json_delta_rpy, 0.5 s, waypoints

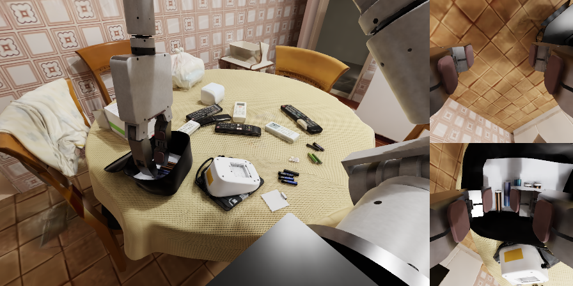R 448 -147 56, -11 15 -98, 52 -84 -19, 39. L 439 433 -68, -8 -3 -100, -67 -74 7, 102. Base. Head -38 39. Camera 44 -36 451, 62 -48 -63, -61 -79 0

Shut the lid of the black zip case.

{"right": {"position": {"x": 2.1, "y": -3.0, "z": 28.6}, "rotation": {"roll": 0.1, "pitch": -0.3, "yaw": -0.2}, "grip": 0.55}, "left": {"rotation": {"roll": 0.0, "pitch": -0.1, "yaw": 0.1}}, "head": {"pan": 0.1, "tilt": 0.0}}
